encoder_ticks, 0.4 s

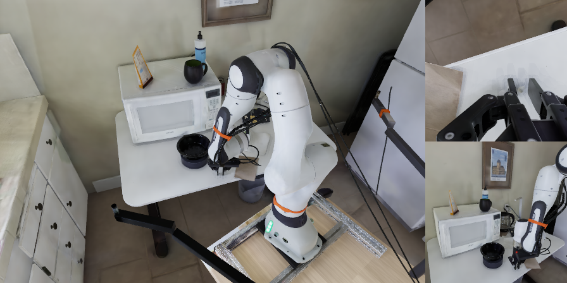R joints -4 31 1 -147 -6 178 37, 415 -7 21, 0 1 -100, 57 82 1, 23. Camera -293 542 1059, 60 -42 -68, -58 -82 0
1998,2395,2063,373,1985,4076,2466,23

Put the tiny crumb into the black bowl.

2020,2423,2044,391,1984,4096,2470,23
